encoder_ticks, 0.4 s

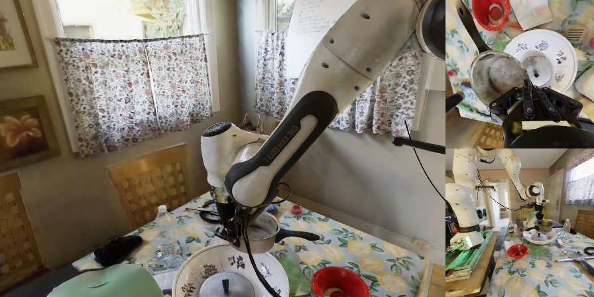R joints 11 19 0 -123 -15 140 23, 557 85 196, 2 -16 -99, -1 99 -16, 8. Camera 160 553 707, 63 -69 -36, -75 -66 -6
2177,2262,2046,649,1880,3638,2310,8

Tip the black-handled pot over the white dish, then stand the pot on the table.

2137,2270,2109,690,2050,3633,2203,0
